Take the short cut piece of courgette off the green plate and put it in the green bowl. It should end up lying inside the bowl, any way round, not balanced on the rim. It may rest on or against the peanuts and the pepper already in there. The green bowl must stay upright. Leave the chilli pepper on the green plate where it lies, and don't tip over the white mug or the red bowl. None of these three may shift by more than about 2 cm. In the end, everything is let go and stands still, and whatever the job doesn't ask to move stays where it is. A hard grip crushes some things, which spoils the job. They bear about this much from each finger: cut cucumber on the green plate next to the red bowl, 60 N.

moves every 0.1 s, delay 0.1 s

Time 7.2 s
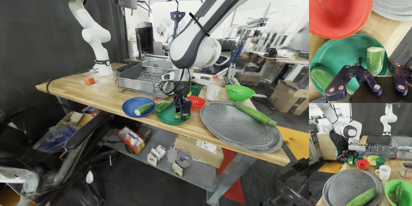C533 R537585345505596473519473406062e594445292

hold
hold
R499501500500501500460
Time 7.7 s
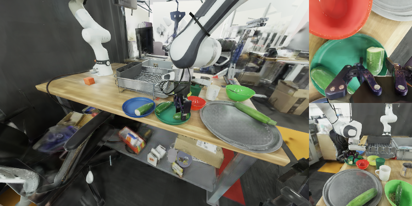C533 R537585344505596473519473406048e594445292

R500501500500501499460
R500501500500500499463
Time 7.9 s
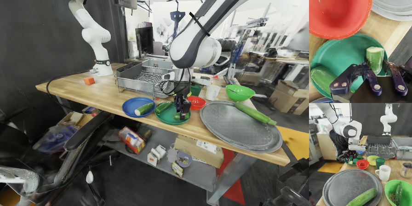C533 R537585344505596473519473406036e594445292

R500501500500500499466
R500501500500500499466
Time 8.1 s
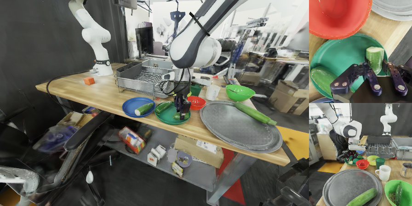C533 R537585344505596473519473406034e594445292

R500501500500500499466
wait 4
R500494500
R500488500
R501471501
R503453502
